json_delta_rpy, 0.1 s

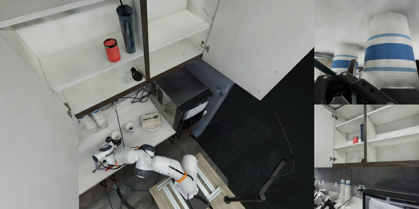R 665 327 69, 49 -66 -57, 79 61 -1, 88. Camera -36 291 1530, 47 -30 -83, -53 -85 0

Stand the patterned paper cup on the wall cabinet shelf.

{"arm": {"rotation": {"roll": -0.1, "pitch": -0.1, "yaw": -0.2}}}
